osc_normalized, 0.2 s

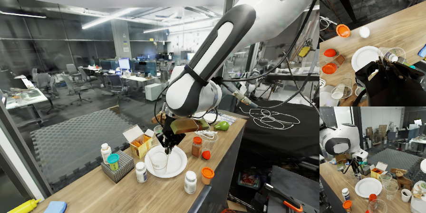R 548 58 151, 9 18 -98, 36 91 20, 2. Camera 267 383 541, 64 -66 -40, -73 -68 -5

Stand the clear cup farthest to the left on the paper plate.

[0.105, -0.111, -0.046, 0.002, -0.002, -0.005, 1.00]
